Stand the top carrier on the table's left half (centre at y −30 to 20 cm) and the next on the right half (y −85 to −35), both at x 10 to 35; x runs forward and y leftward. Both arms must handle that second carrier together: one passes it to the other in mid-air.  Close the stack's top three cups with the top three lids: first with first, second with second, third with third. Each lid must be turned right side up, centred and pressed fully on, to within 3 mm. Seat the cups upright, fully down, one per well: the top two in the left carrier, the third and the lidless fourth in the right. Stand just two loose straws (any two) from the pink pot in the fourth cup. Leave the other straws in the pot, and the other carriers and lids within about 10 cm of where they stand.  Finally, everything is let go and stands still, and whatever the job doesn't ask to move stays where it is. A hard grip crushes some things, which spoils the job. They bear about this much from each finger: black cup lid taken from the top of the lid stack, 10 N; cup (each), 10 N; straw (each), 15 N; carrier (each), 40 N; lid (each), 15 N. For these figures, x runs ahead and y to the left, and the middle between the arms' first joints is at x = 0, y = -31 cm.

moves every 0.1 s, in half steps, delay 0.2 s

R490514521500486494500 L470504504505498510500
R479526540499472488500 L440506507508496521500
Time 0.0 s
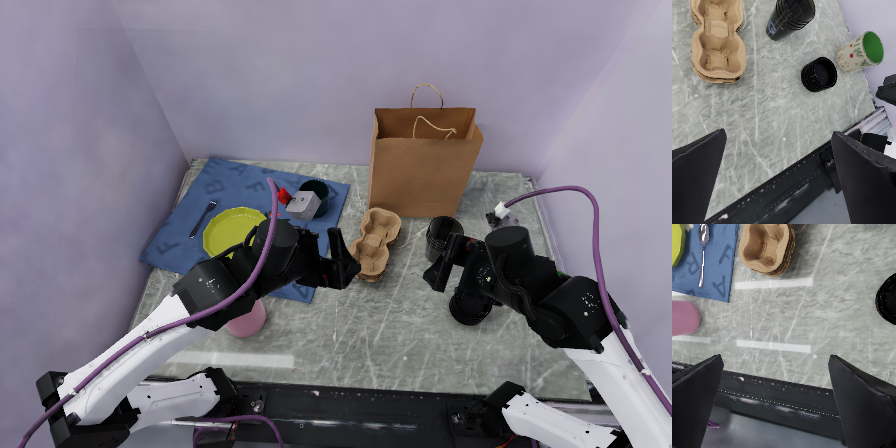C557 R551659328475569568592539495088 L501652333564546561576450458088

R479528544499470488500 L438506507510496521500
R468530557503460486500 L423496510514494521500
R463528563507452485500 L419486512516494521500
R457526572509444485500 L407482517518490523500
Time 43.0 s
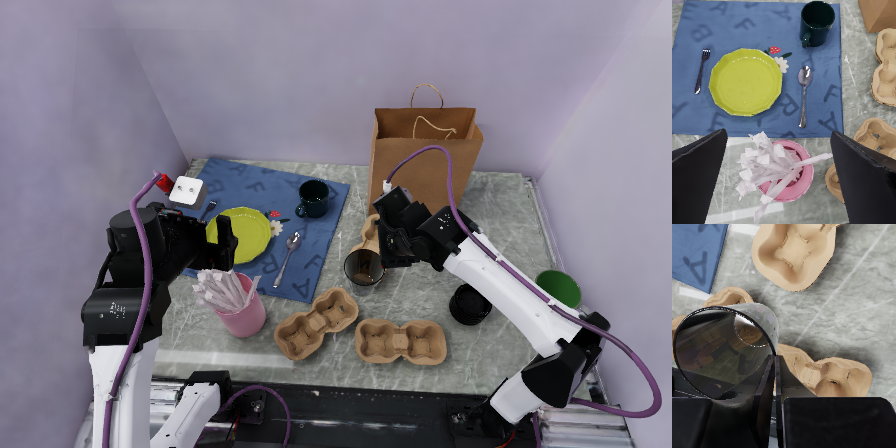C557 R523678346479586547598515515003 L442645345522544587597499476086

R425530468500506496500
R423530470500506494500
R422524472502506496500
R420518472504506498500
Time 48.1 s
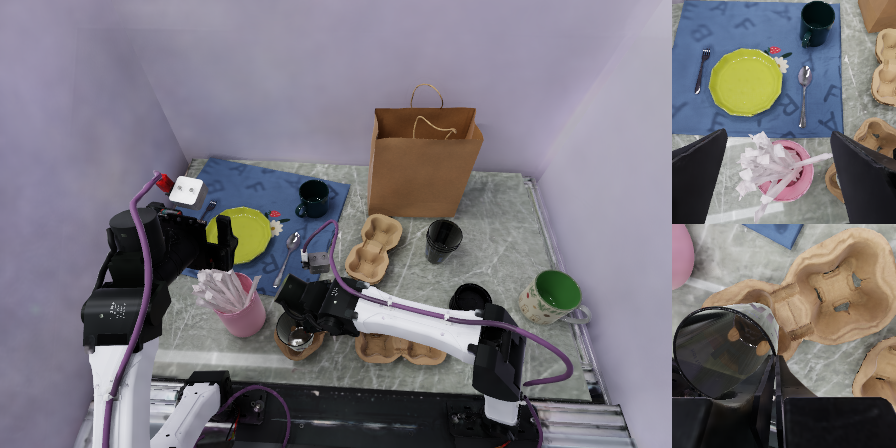C557 R486704324479587546597512521003 L442645345522544587597499476086

R496500498
R496504498
R496508498
R498512500
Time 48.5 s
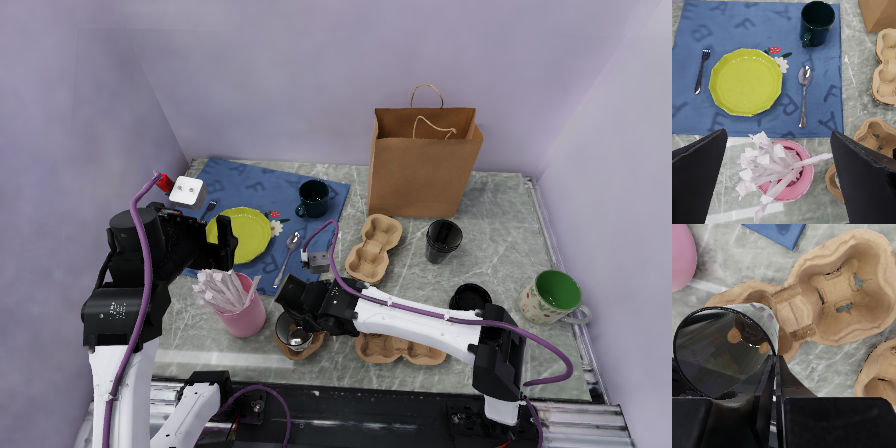C557 R485704324479586546597513521003 L442645345522544587597499476086

R502514498
R502516498
R502512498
hold
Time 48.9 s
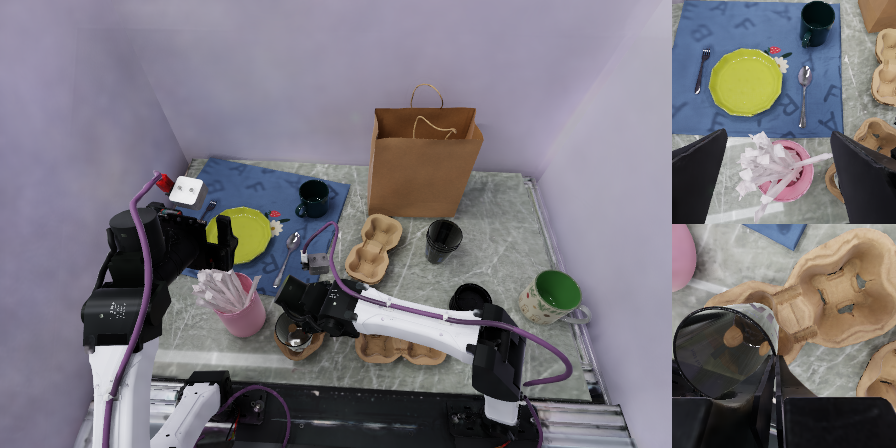C557 R486706324479586546597513521003 L442645345522544587597499476086

R498498500500500502517
R498498500500500502517
R500498500500500500514
hold
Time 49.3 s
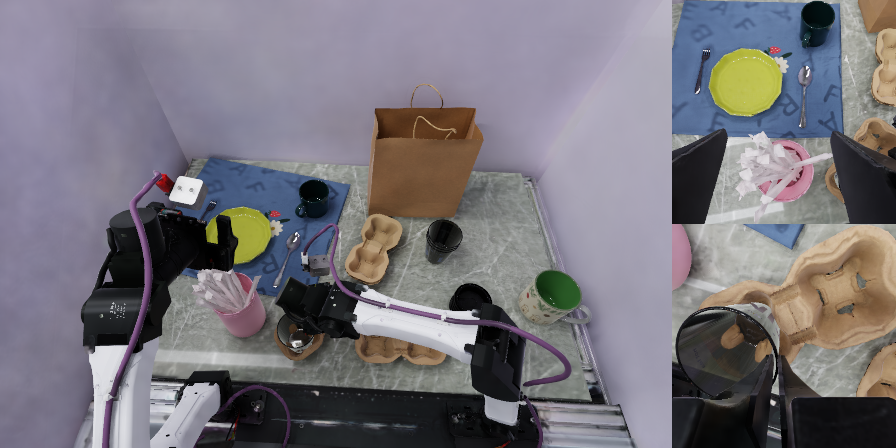C557 R485707324479586546597513521019 L442645345522544587597499476086

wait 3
R512486495498498494500
R523476490495498488500
R514442495498498494500
R496410502502496504500
R512416519502498506500
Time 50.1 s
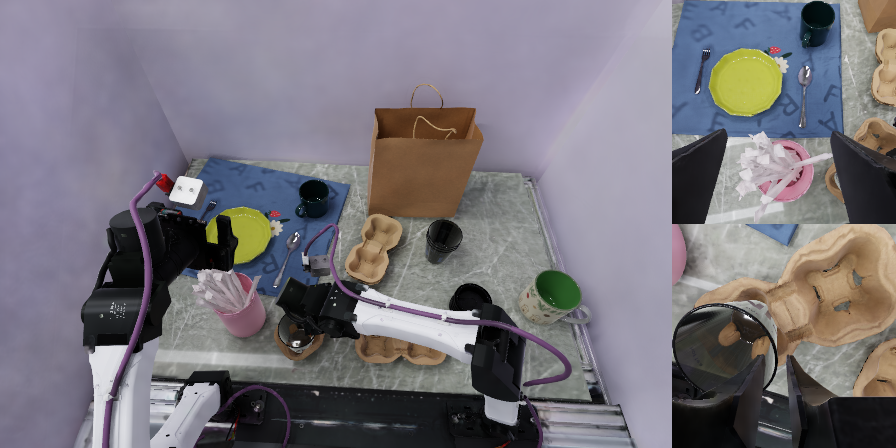C557 R487706324481587545597511521020 L442645345522544587597499476086

R539436531502500504500
R571468539
R588486549498502494500
R594504549495502492500
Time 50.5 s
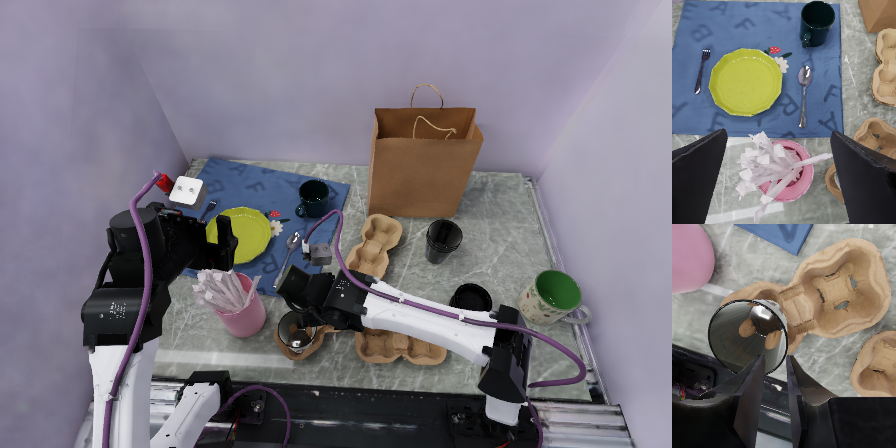C557 R487694326476585547597516521020 L442645345522544587597499476086

R584508548496500494500
R578508546498498496500
R572504546498498498500
R570500549
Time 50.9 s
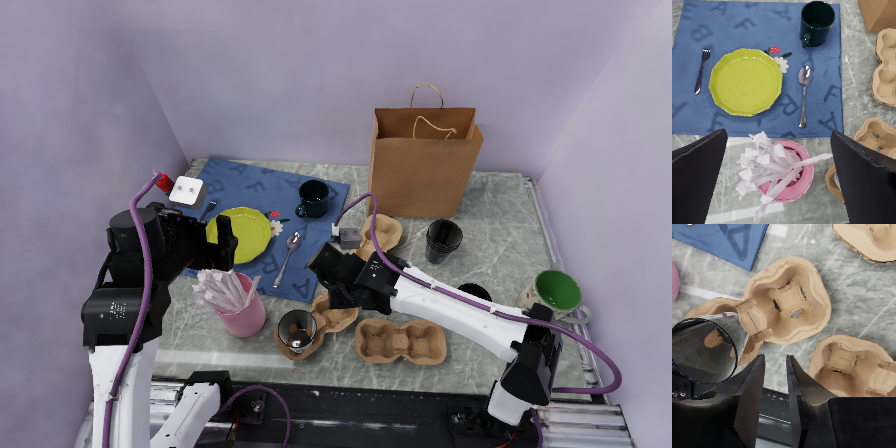C557 R501693333481586547598514515020 L442645345522544587597499476086

R570500549500498500500
R572504548
R572504548500498500500
R570502551
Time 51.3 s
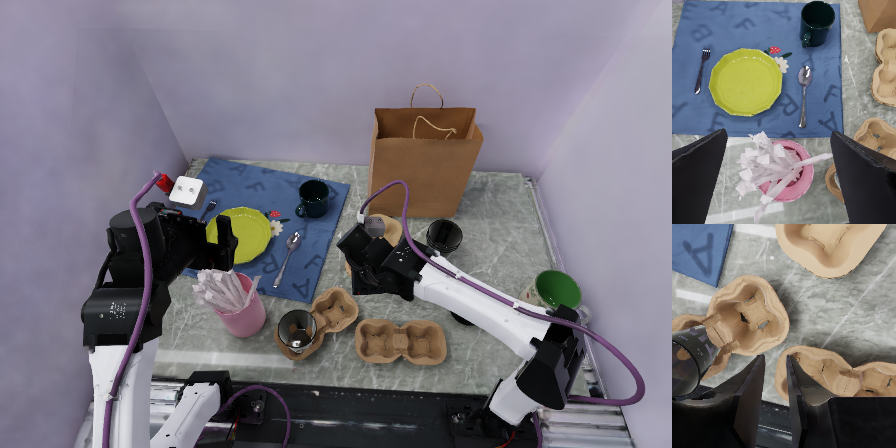C557 R516693341483586548599513511020 L442645345522544587597499476086

R568502551500498502500
R568504551
R568504549500496500500
R568504549500496500500
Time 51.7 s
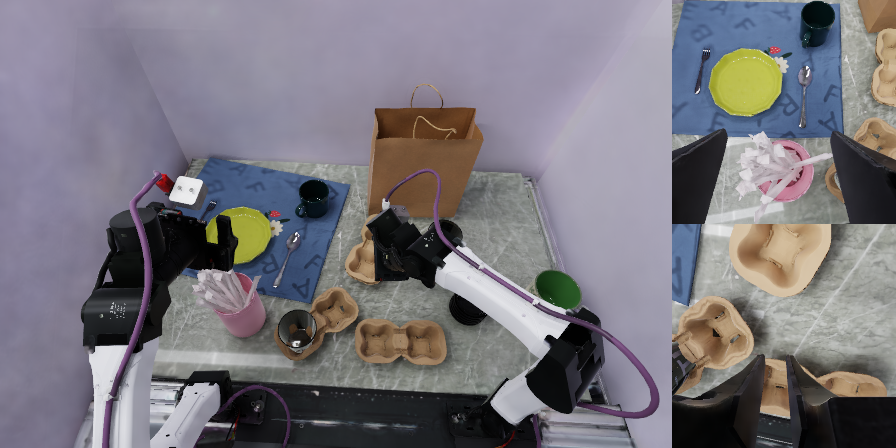C557 R526692348485586548599513507020 L442645345522544587597499476086

R568502549500496500500
R570504549500496502500
R572504548500496502500
R572504548500496502500
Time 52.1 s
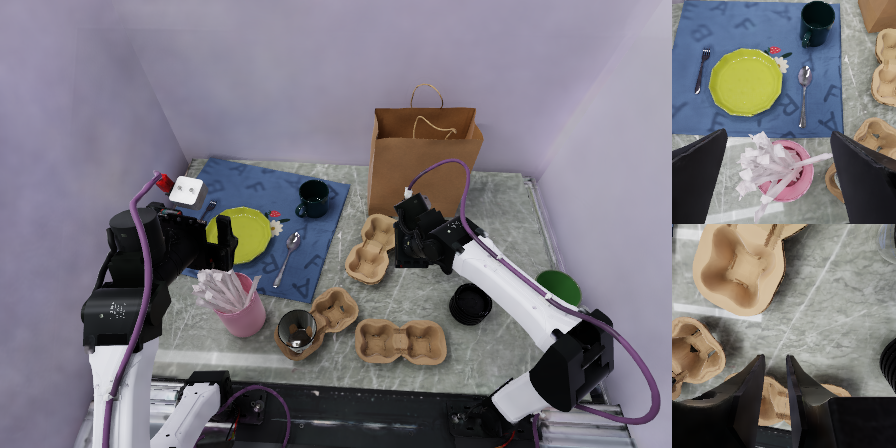C557 R538692355487587548599513503020 L442645345522544587597499476086

R570504549500496502500
R568504551500496502500
R567502555500496502500
R567502559500496502500
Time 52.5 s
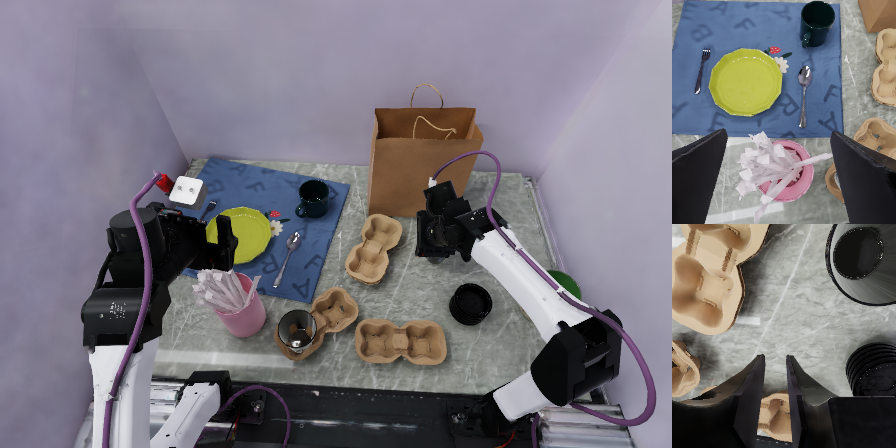C557 R553692362490587549599513498020 L442645345521544587597499476086

R565504565500496502500
R567506567500498502500
R567506567500498502500
R544506551
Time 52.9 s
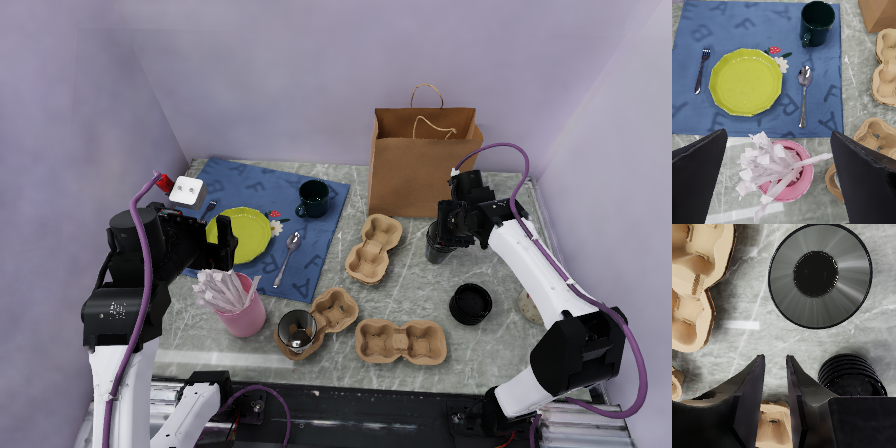C557 R563692368491586550599513495020 L442645345521544587597499476086

R540510547502494502500
R536516543500494502500
R538516547
R532514546502496502500
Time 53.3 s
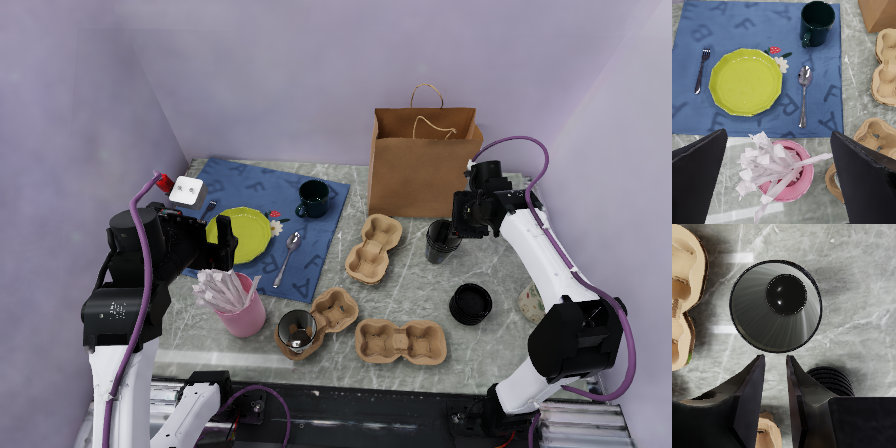C557 R572692374493586550599513492020 L442645345521544587597499476086

R525518538
R517520533502494502500
R517524533502494502500
R518528531
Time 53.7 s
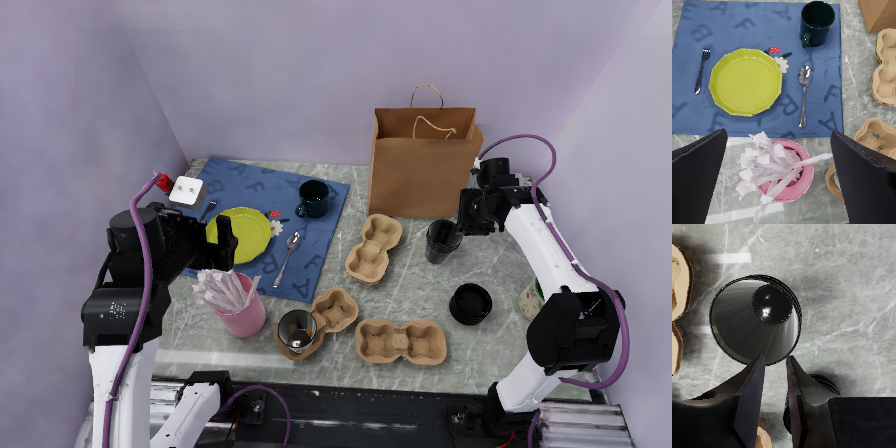C557 R577693377493587550599513491020 L442645345521544587597499476086

R516530529
R516530527498494502500
R514532525498494502500
R516536523496496502500
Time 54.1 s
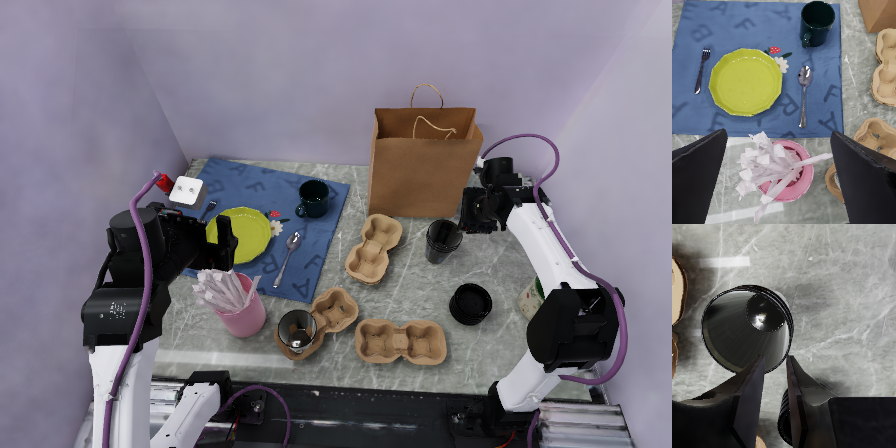C557 R579694379494586551599513491020 L442645345521544587597499476086

R512528521498494504500
R507524517498494504500
R503524516498494504500
R501524516498494502500
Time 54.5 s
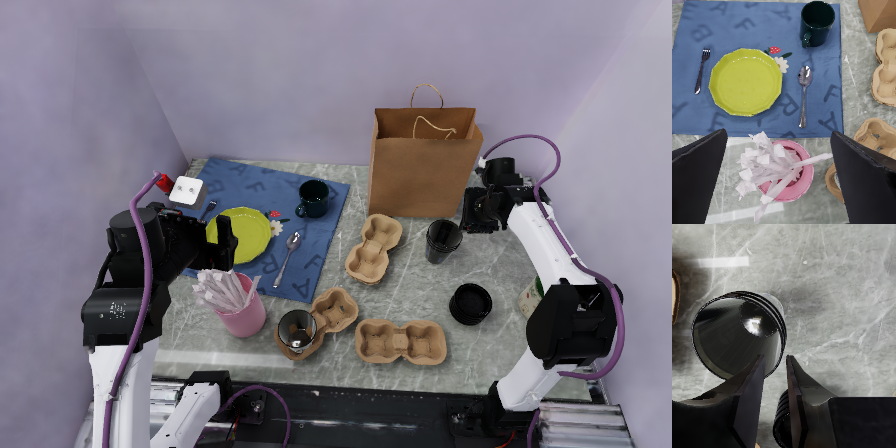C557 R581696380494586550599513490020 L442645345521544587597499476086

R501524516498494502500
R503524514498494502500
R503522512
R503512508
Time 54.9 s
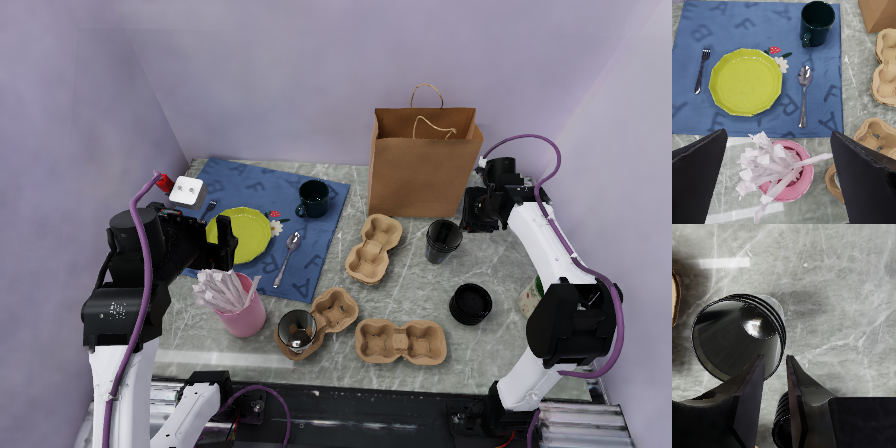C557 R581697380493586550599513491020 L442645345521544587597499476086

R500502504
hold
hold
hold
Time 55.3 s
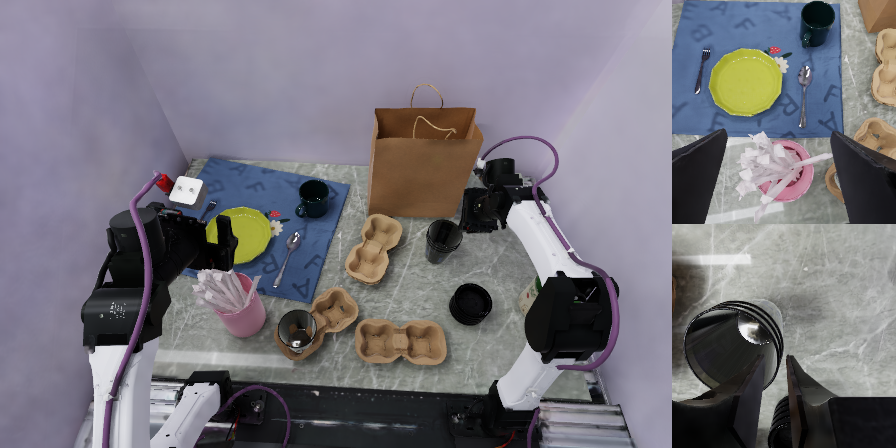C557 R581699382491586550599514493020 L442645345521544587597499476086

hold
R500504496
R500508496
R500512496
R500514494
R500512496
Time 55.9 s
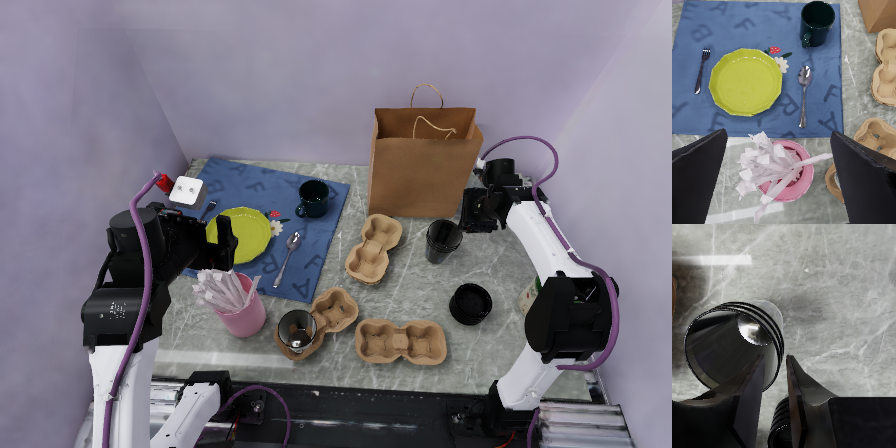C557 R581700382491586550599514493020 L442645345521544587597499476086

R500510498
R500508496
R498510496
R500508494
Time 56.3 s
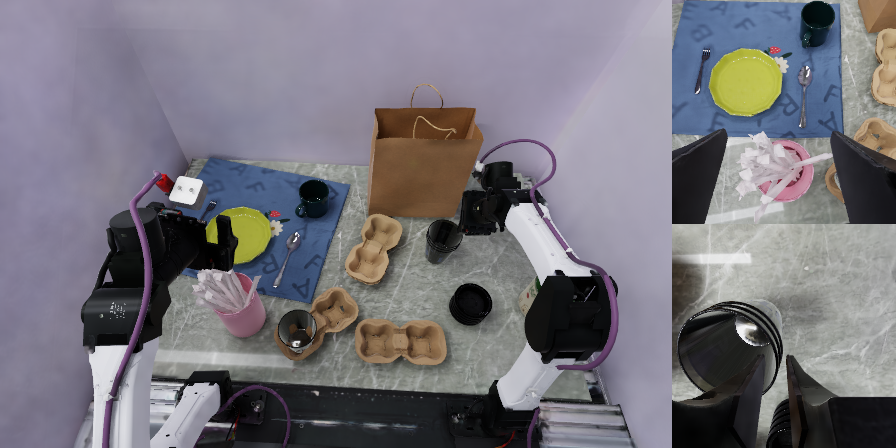C557 R581702382491586550599514493020 L442645345521544587597499476086

R500502496
hold
R500498496
R500498496
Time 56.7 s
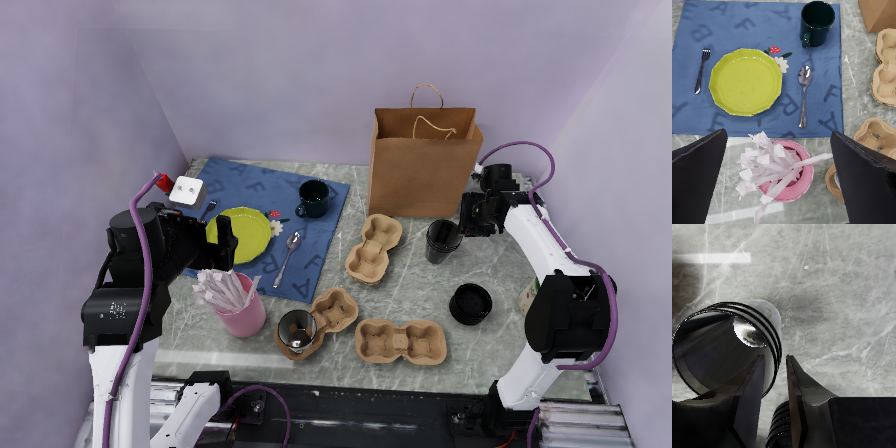C557 R581703381491587549599514493020 L442645345521544587597499476086

R500498496
R500496496
R500494496
R500494498500502500486
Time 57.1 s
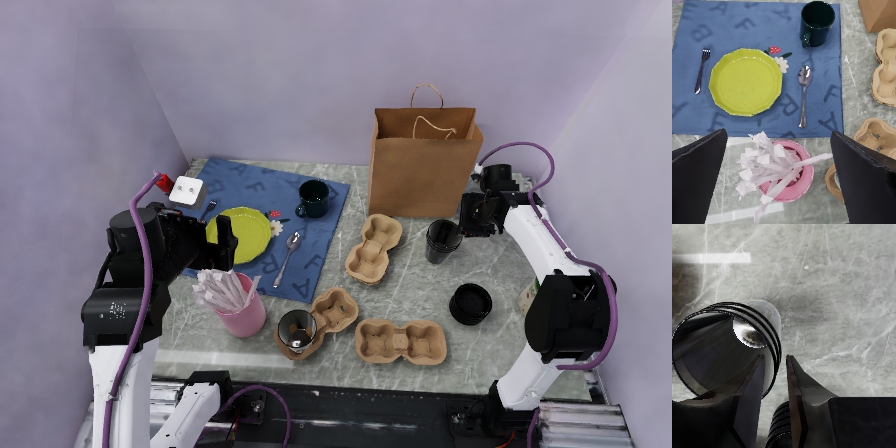C557 R581703381491587549599514493020 L442645345521544587597499476086

R500494498500502500486
R500492500502502500490
R500492500
R500492500
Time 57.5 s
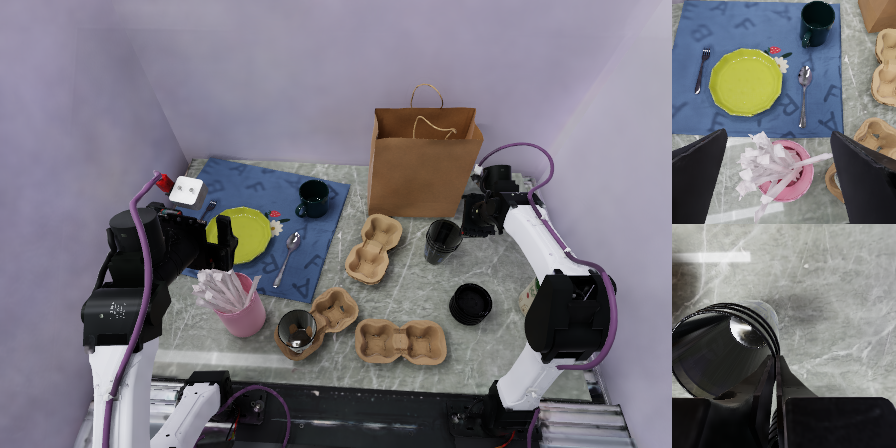C557 R581704381491587549599514493004 L442645345521544587597499476086

R500492500
R500486496498502500500
R499480492
R501474488494502500500
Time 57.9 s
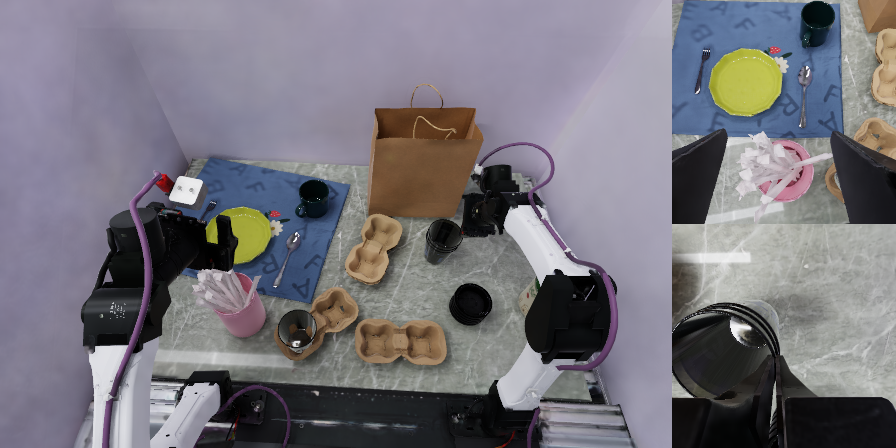C557 R581703381491587549599514493004 L442645345521544587597499476086

R501464488
R501450492
R499442492496500500500
R499438488494500500500
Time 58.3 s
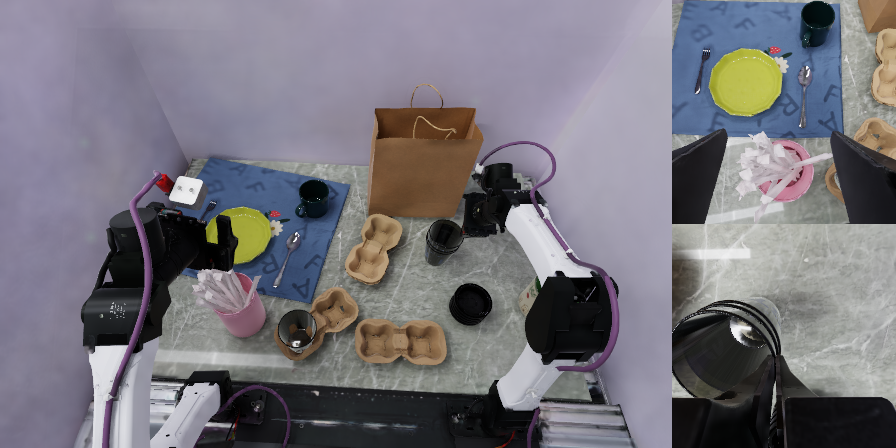C557 R581701380491587548599514493004 L442645345521544587597499476086

R501436484492500501500
R501430484490502501500
R501424484490502501500
R490418495496502500500
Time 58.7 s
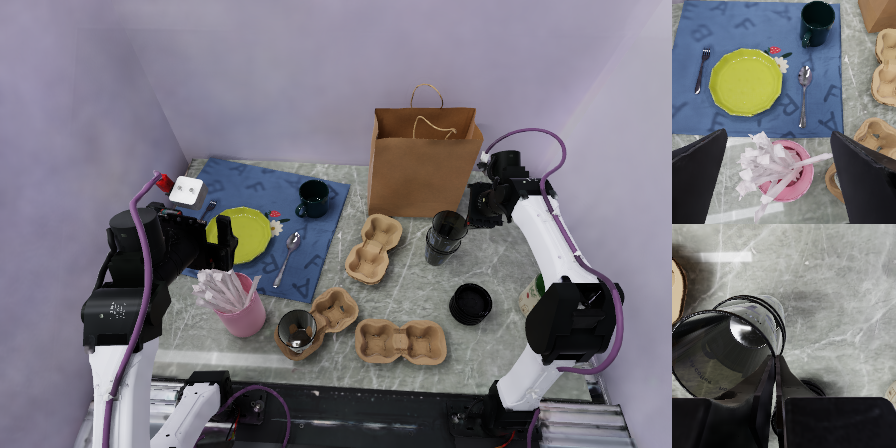C557 R581691380491587549599514493004 L442645345521544587597499476086

R482430501498504500500
R459472485492500501500
R436504471488498501500
R420526456484494499500
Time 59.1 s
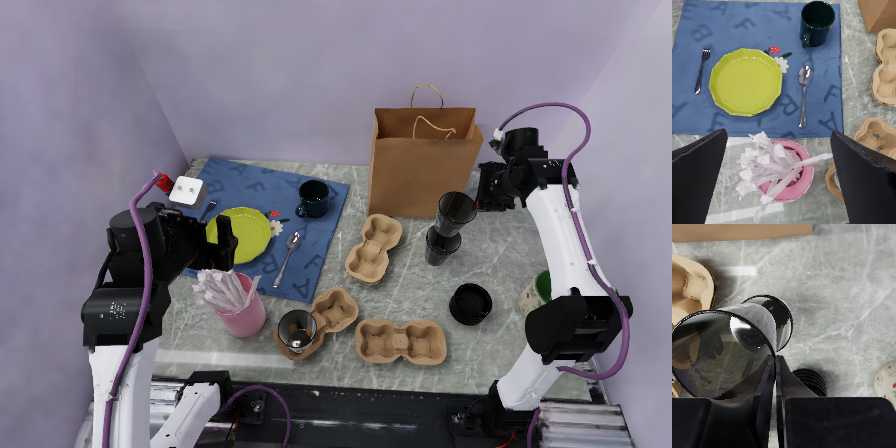C557 R580673381491583555599515493004 L442645345521544587597499476086

R418524450488494499500
R424514448492496499500
R428508450496498498500
R428508455498498500500
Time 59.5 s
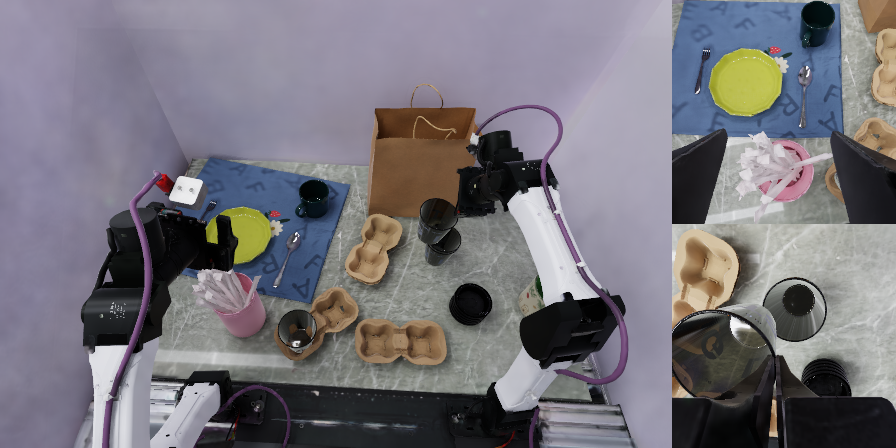C557 R566675374488586550599515499004 L442645345521544587597499476086

R428516457498498500500
R427520462498498500500
R425520466500498498500
R423518470502498500500
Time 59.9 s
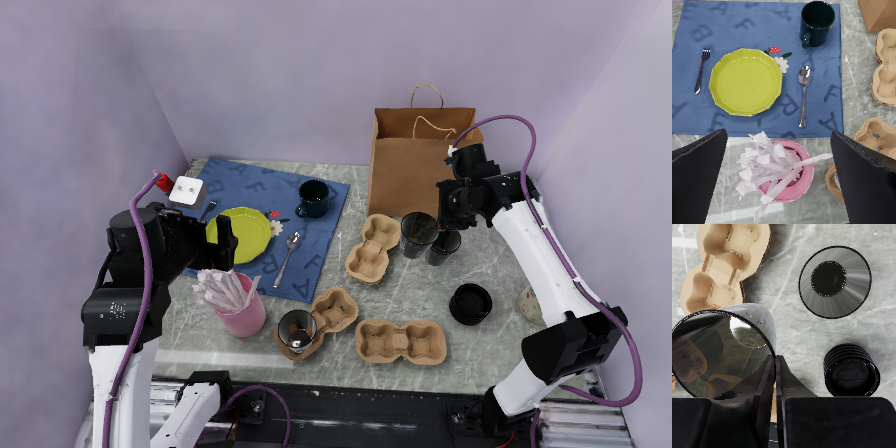C557 R556676367486586548599515503004 L442645345521544587597499476086

R425518470504498500500
R427518470504498500500
R427516470504498500500
R425516470504498500500
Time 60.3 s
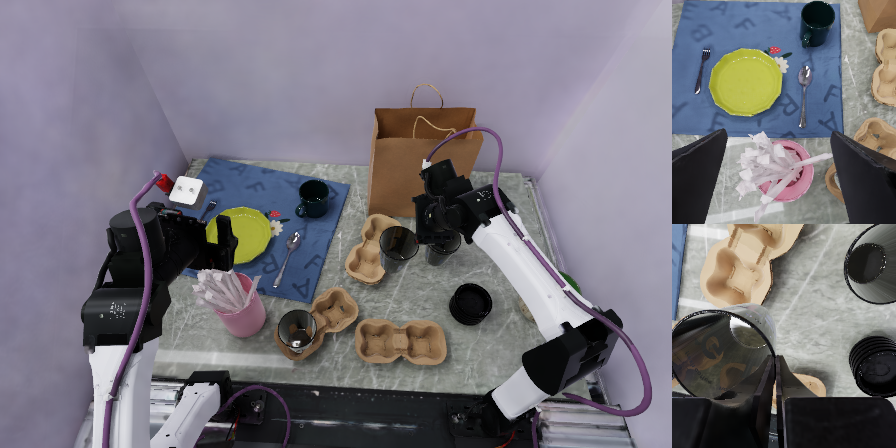C557 R543679360483587547599515508004 L442645345521544587597499476086

R425520470502498500500
R425520468502498498500
R425520470502498498500
R423524470502496498500
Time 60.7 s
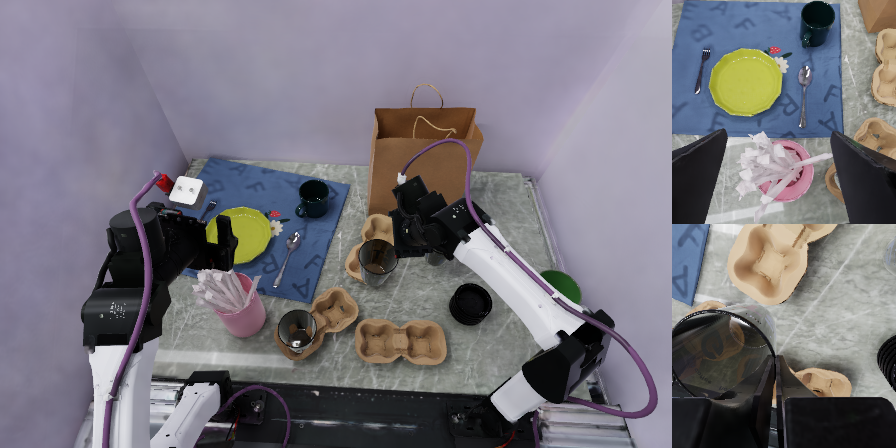C557 R531680353480586547598515513004 L442645345521544587597499476086

R420528472502496498500
R424538478500496498500
R433546485
R445548492500500496500
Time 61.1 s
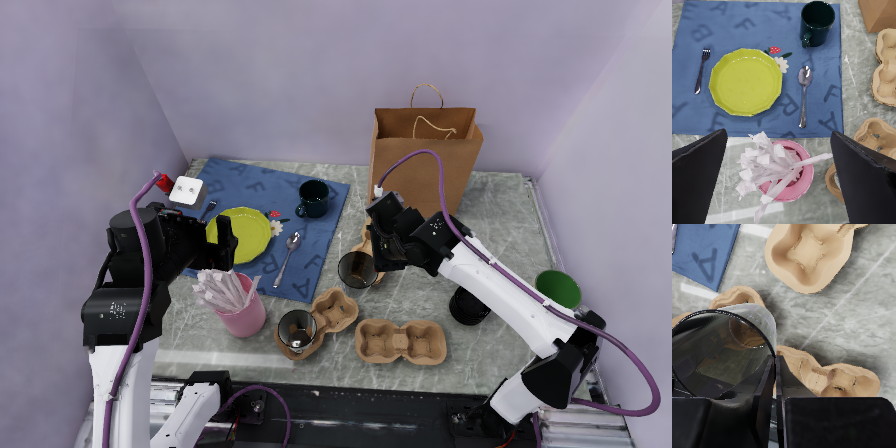C557 R519680345476585547597516520004 L442645345521544587597499476086

R464542501500502494500
R474546502500504494500
R480550506499504492500
R484556503497504492500
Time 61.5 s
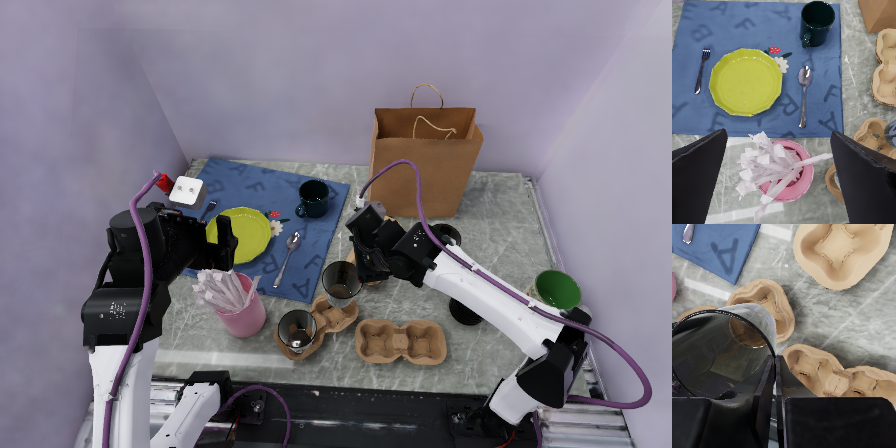C557 R511683342474585546596518523004 L442645345521544587597499476086

R484554501497502490500
R484550503497502492500
R484546503497502492500
R486548503497502492500
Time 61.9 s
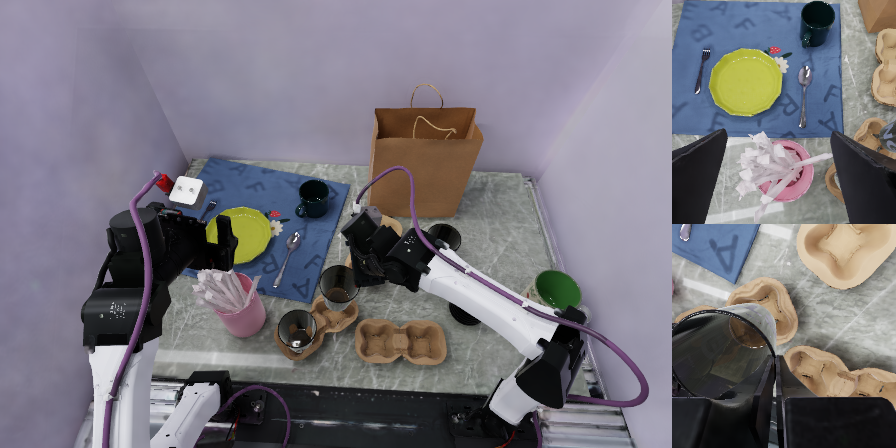C557 R510686341474585546596517522004 L442645345521544587597499476086

R486548503497502492500
R488546505497502492500
R491540507497504492500
R492534507499504492500
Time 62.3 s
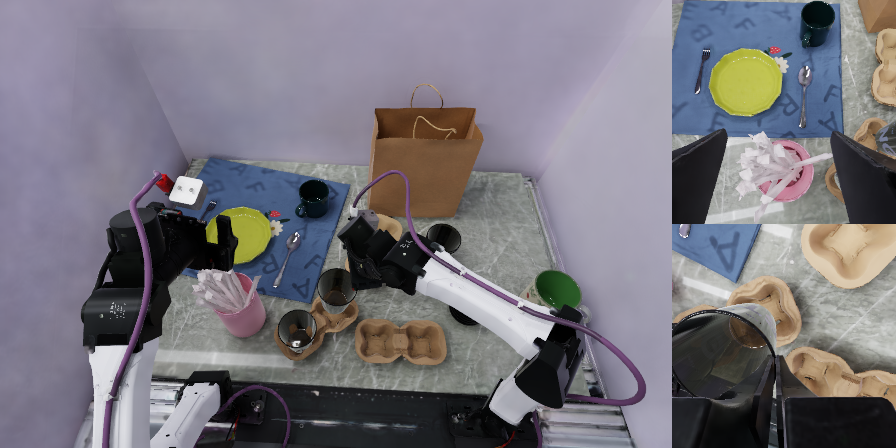C557 R509688340474585546596517523004 L442645345521544587597499476086

R494532506499504492500
R494534506499502492500
R494532506497502492500
R496530504497502492500
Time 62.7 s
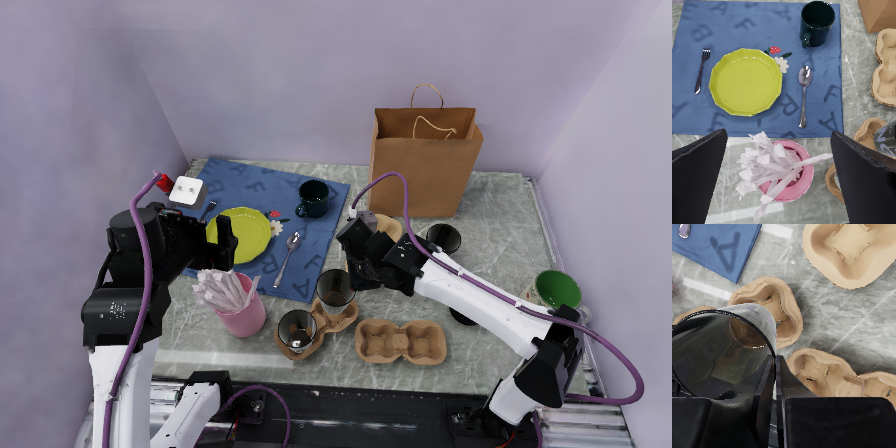C557 R508689340474585546596517522004 L442645345521544587597499476086

R498520504498502494500
R500506502
hold
R500494500
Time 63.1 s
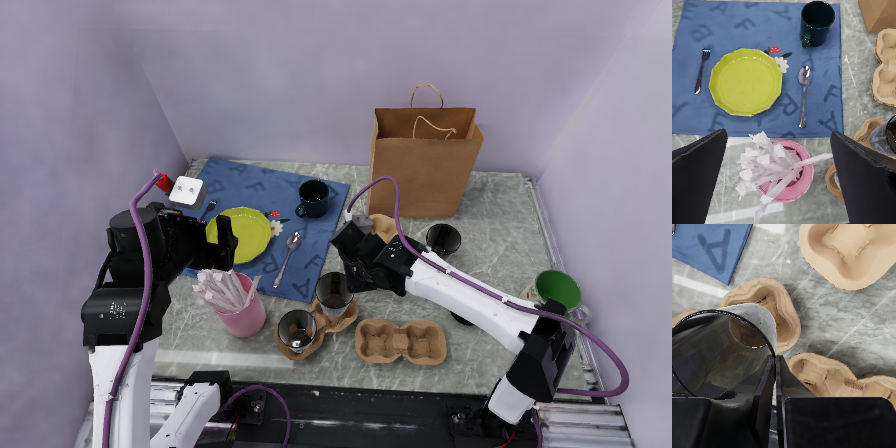C557 R508694341478587545597514521004 L442645345521544587597499476086

R500496500
R500496500
R500496500
R500496500
R500496500
R500496500
R500496500
R496508502502500504500
R492520507504500506500
R494534504
R500542500502500502500
R500536500
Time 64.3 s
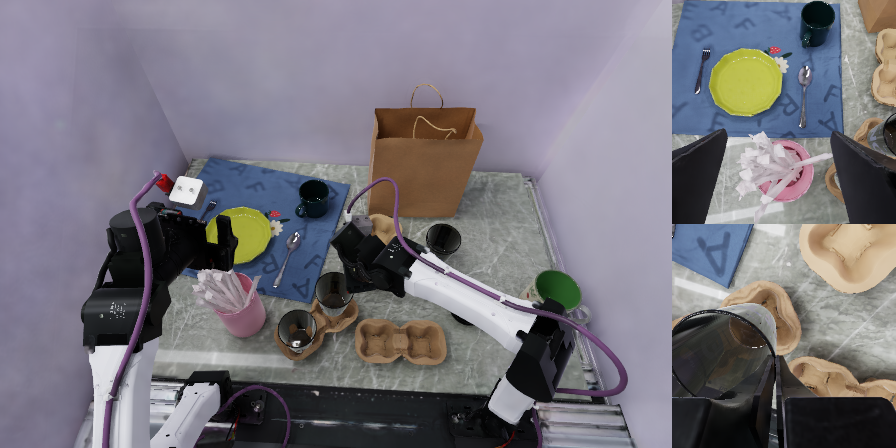C557 R508696341478586545597514521004 L442645345521544587597499476086

R498530502
R500528500502500504500
R502528498502500502500
R502518498
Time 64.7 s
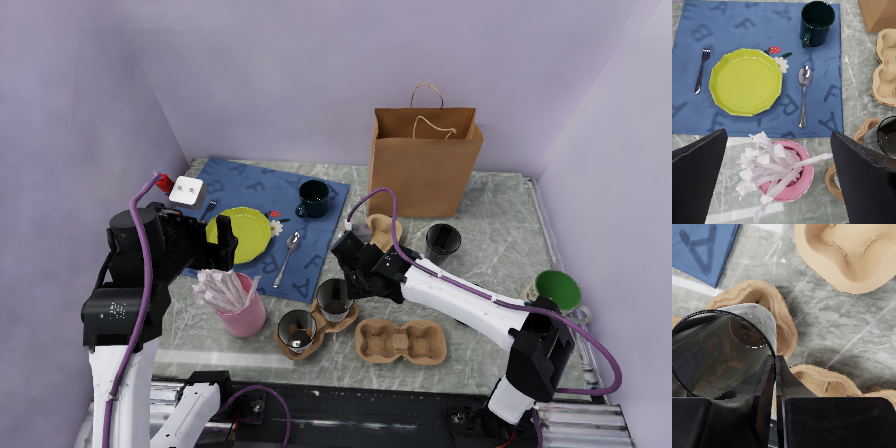C557 R508703341479587545597513521004 L442645345521544587597499476086

R500508498
hold
hold
hold
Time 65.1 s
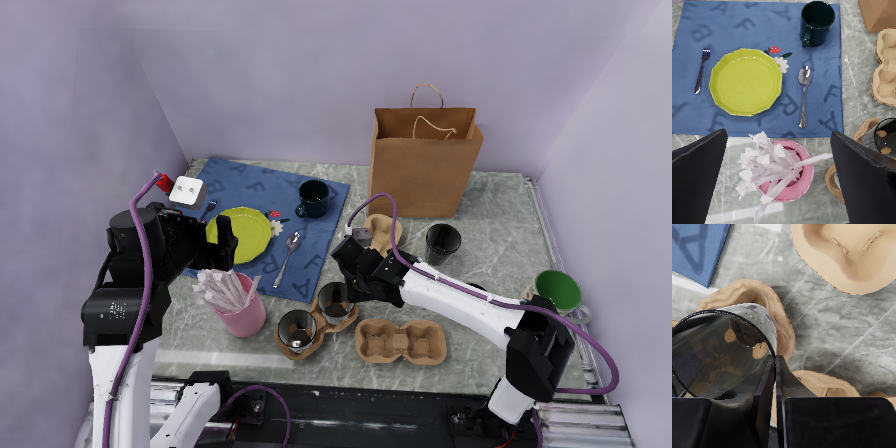C557 R509706341479587545597513521004 L442645345521544587597499476086

hold
R502498498
R502494500
R500494502
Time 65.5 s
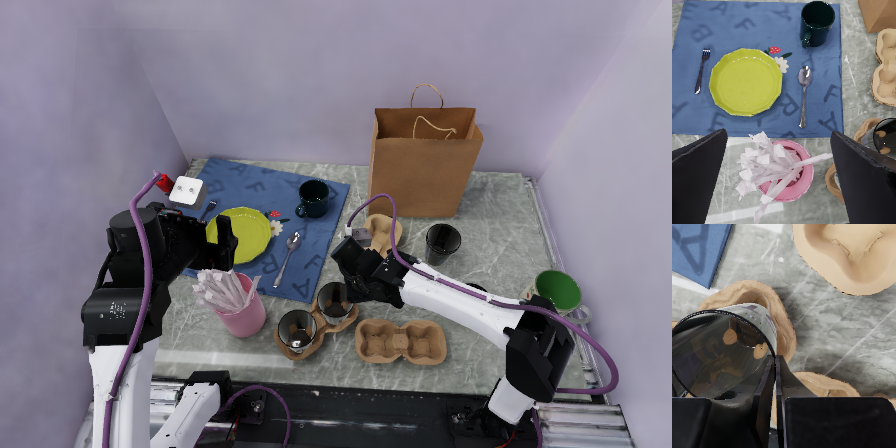C557 R508707341479587545597513521004 L442645345521544587597499476086

R498498502
R498504502
R498510502
R500514500
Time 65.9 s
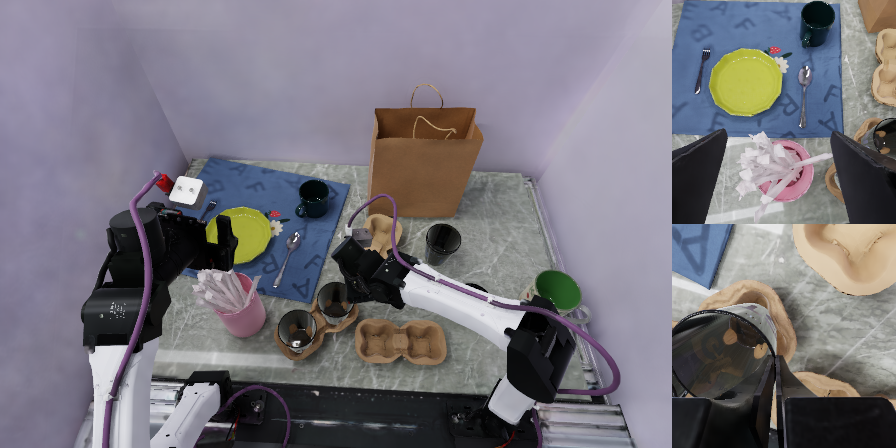C557 R508706341478586545597513521004 L442645345521544587597499476086

R502516500
R502512500
R500506500
R498500502500500500517
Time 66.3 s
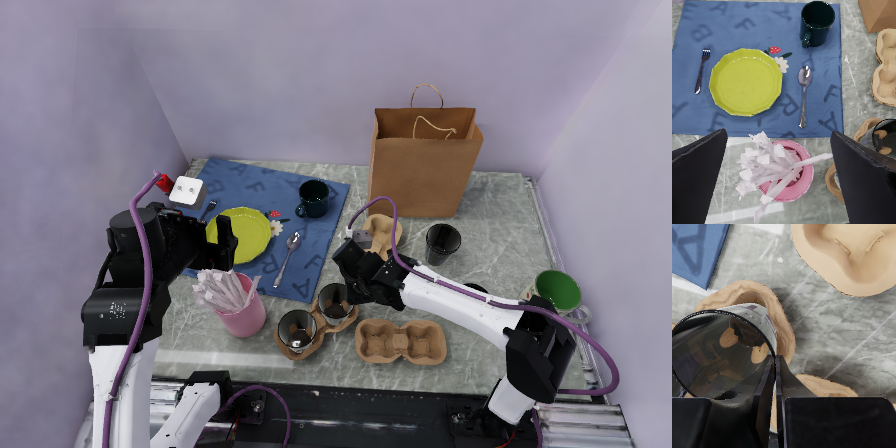C557 R509709340478586545597513521004 L442645345521544587597499476086

R498500502500500500517
R500500500500500500513
hold
hold
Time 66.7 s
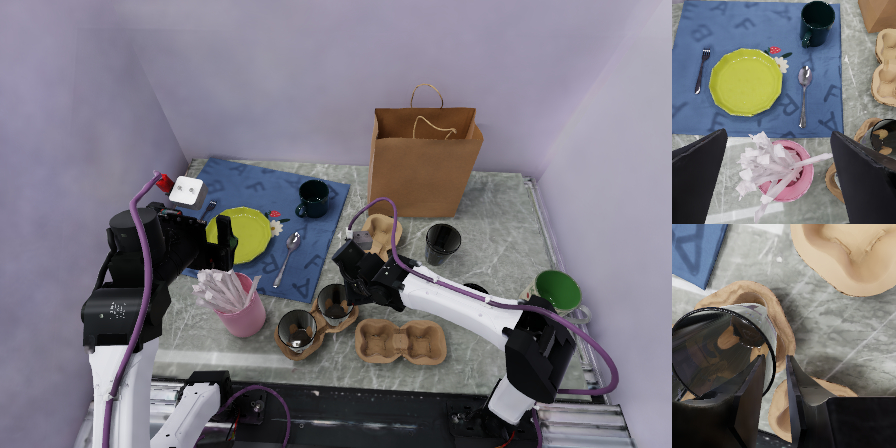C557 R509709340478586546597513521020 L442645345521544587597499476086

hold
R509490493496500494500
R519478484491500491500
R511446491494498494500
R500416500498496500500
R518418519
R544436529498500502500
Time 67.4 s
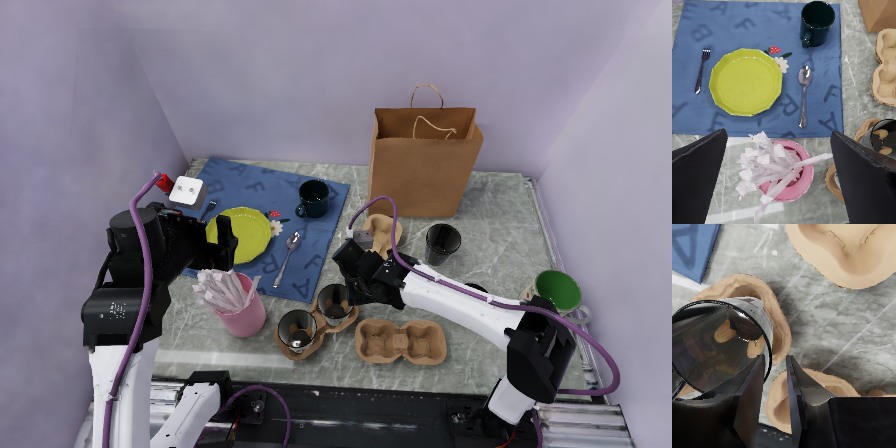C557 R509706340480587544597512521020 L442645345521544587597499476086

R575468530494502498500
R587486537492504497500
R585494535492502497500
R584504527490498495500
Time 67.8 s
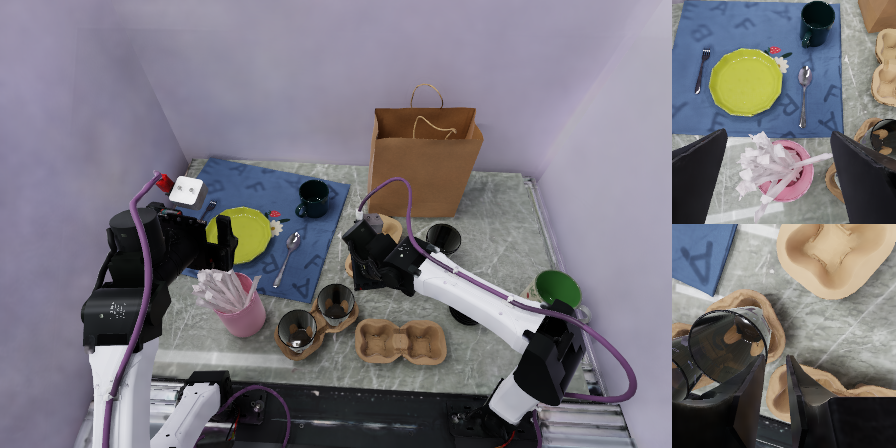C557 R514696346479585547597515517020 L442645345521544587597499476086

R586512525488498495500
R586514523488498495500
R584512525488498497500
R582508524488498497500
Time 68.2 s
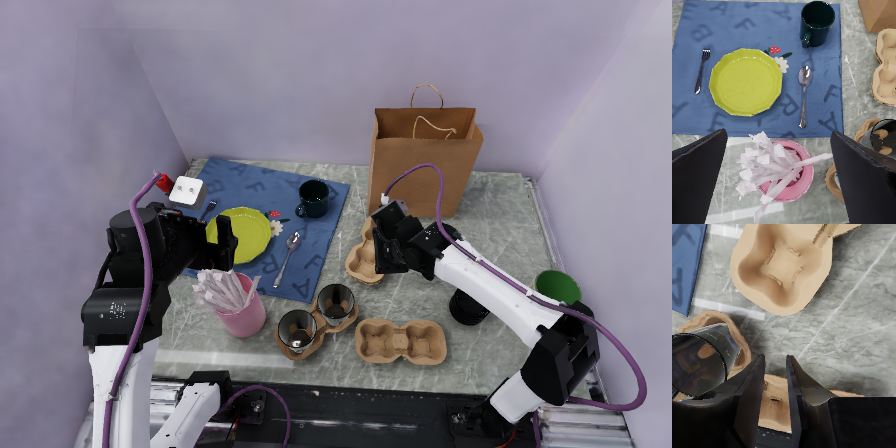C557 R527695353482586548598515511020 L442645345521544587597499476086

R580508524488496499500
R580506524488496499500
R578506526490498499500
R576506528490498499500
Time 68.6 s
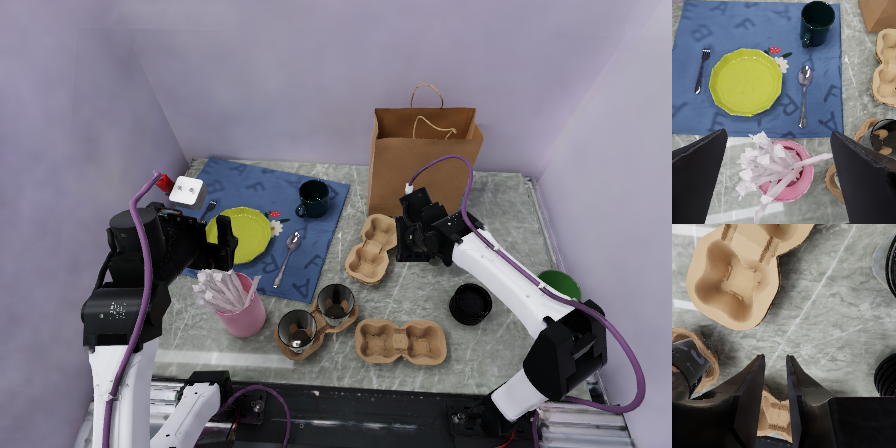C557 R540695360485587547599514506020 L442645345521544587597499476086

R575504532490498501500
R573504536488498501500
R571506541488498501500
R571512541486498501500
